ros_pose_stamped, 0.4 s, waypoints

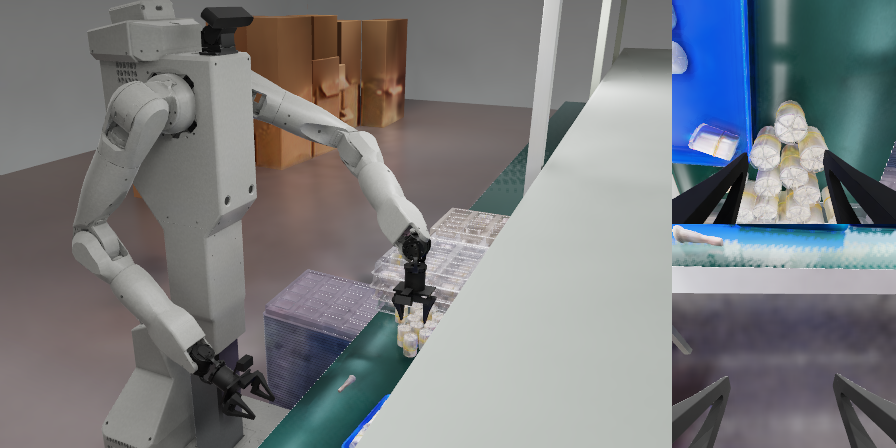R 349 -262 -49, 92 -3 -39, -3 -100 1, 89. L 646 71 117, 2 -6 -100, -100 -2 -2, 63. Base. Camera 1113 -1404 955, -41 85 -34, 90 43 0
right_pose: {position: {x: 0.3495, y: -0.2617, z: -0.0492}, orientation: {x: 0.833, y: -0.011, z: 0.553, w: 0.013}}
right_gripper: {position: 0.0894}
left_pose: {position: {x: 0.6460, y: 0.0709, z: 0.1167}, orientation: {x: 0.712, y: -0.701, z: 0.030, w: 0.014}}
left_gripper: {position: 0.0631}
base: {forward: 0.0000, left: 0.0000, turn_left: 0.000}

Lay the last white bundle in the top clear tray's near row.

right_gripper: {position: 0.0893}
left_pose: {position: {x: 0.6451, y: 0.0637, z: 0.1057}, orientation: {x: 0.707, y: -0.706, z: 0.022, w: 0.019}}
left_gripper: {position: 0.0641}
